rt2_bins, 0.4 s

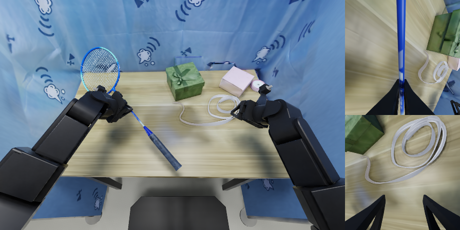R 530 -230 132, 47 32 -83, -16 -89 -43, 57. L 568 200 127, 44 -42 -79, 44 -67 60, 7. Base. Camera 218 23 636, 53 1 -85, 0 -100 -1

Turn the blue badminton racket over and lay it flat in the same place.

0 152 68 125 75 136 68 107 144 120 98 165 190 157 255 128 128 128
